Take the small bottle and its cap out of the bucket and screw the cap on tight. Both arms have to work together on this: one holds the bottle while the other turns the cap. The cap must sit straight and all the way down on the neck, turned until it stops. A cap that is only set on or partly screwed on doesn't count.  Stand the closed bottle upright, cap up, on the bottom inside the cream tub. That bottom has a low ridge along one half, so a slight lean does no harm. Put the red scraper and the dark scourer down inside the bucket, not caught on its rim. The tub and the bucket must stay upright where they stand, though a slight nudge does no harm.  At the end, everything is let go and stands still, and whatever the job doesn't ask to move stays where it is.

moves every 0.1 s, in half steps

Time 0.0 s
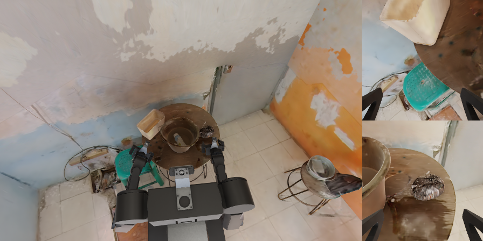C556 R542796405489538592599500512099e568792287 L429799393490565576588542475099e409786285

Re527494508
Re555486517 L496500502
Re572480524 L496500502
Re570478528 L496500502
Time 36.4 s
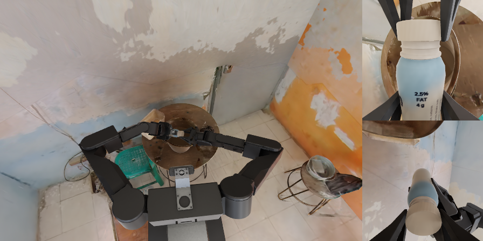C556 R494760398409526533466500406040e608728357 L480766404551580533481547414044e391704355

R500500500419524529500
R500500500415526533500
R500506496411526534500 L498504496
R498506498411526532500 L498504496
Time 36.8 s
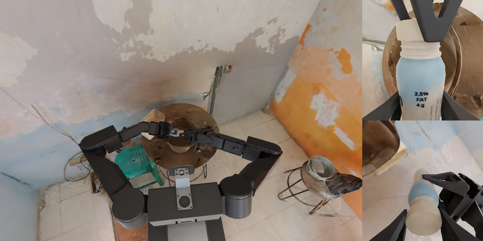C556 R494759398409526533458435437040e609732355 L480765405552579533482548414044e391704355

R498506498411528532500 L498504498
R500506498411528534500
R502508498411526534500
R504508500413528532500
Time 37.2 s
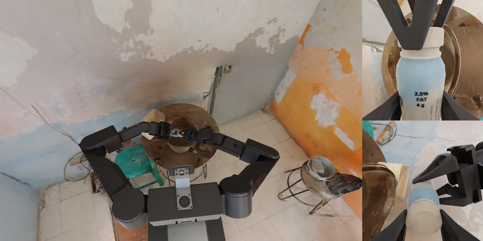C556 R493759397409526532474403504040e608739352 L481765404552579532481548414044e391704355

R502508502413528532500
R504508502411528532500
R505510507409528532500e495528484
R505510507411528532500e495528484
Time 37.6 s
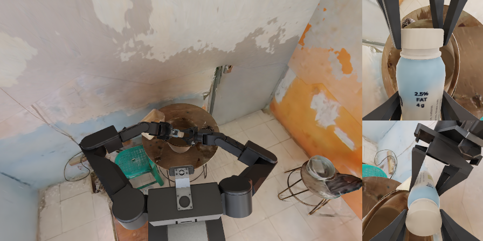C556 R493758397409526532504428569041e607745349 L481765404552579532480548414044e391704355

R503512506411528532500
R504514504409530534508
R505518507409530532500
R506520505407528532500
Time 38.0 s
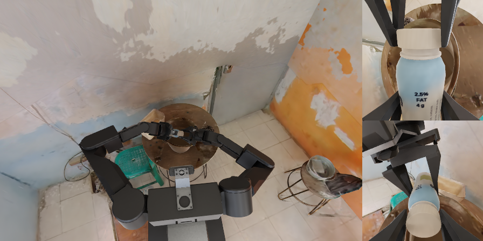C556 R493757397409525532529484594041e605750346 L481765404552579532480548414044e391704355

R504522502407528530500
R502516500448516517500e493524485
R500510496491504505500e501506494
R502506498
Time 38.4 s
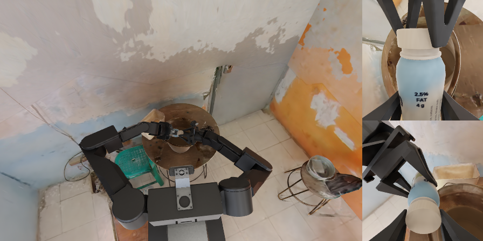C556 R493759398409525533539527588040e604755343 L480765404551579533481548414044e391704355

R502508498
R502510498
R502510498
R502506498
R502506498
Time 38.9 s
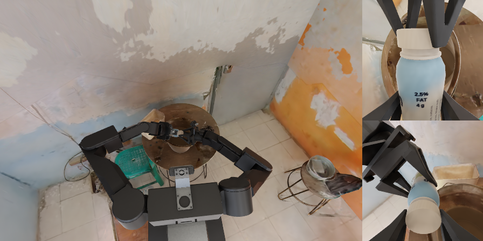C556 R493759398409525533539526588040e604755343 L480765404551579533481548414044e391704355

R502506498
R502506498
R502504498
R502504498
R502504500
R502504500
hold
R500502498498500500536
R500502500498500500536
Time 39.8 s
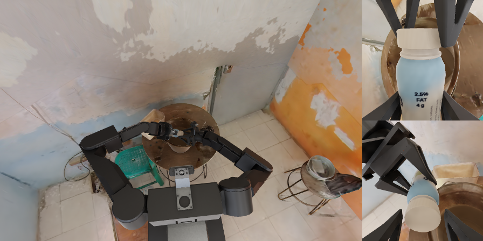C556 R493760398409525533540526588053e604755343 L480765404551579532481547414044e391704355

R500496502500500500523
R498494502502500500505
R498492502
R498494502
R500494502
R506494501
R510494497
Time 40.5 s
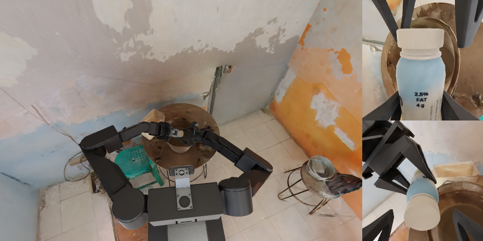C556 R494760398410526534540526588075e604755343 L480765404551579532481547414044e391704355

R521494494
R523492488504498502500
R515498485506498505500 L502500500498500496490
R509510489508500505500 L502500498497502492490
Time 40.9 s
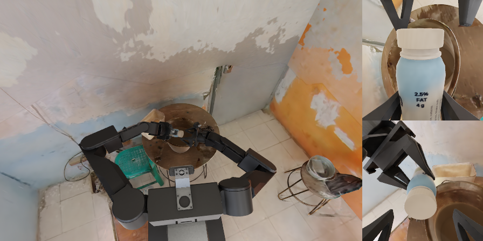C556 R497760396409524534539523589075e607754341 L481765404553578532481548414044e390704355

R495516490512498505500 L500500498491502483490
R491522493511498507500 L498504496486504477490
R486526497511500507500 L492510495480502472490
R484534499510500505500 L494508497479502470490
